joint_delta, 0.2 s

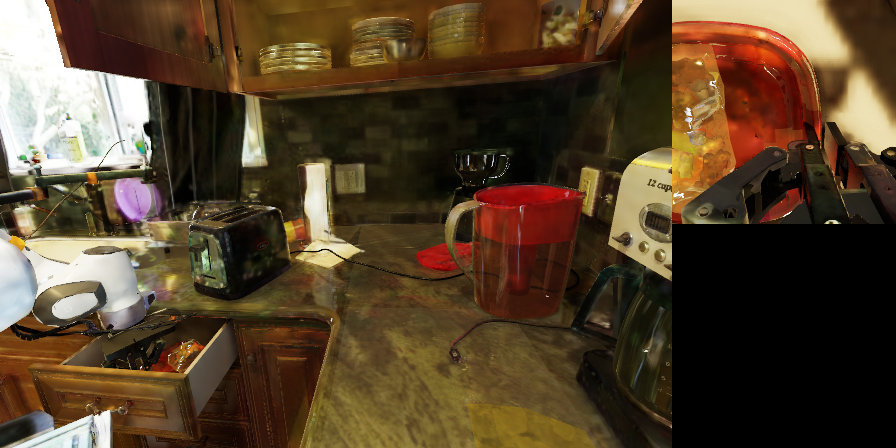R joints -55 -52 137 -132 83 151 -88, 152 433 41, 2 2 -100, -98 -20 -2, 10. Camera 214 -393 606, 51 81 -29, 83 -55 -6

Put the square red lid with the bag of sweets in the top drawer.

R500507499495501500499490
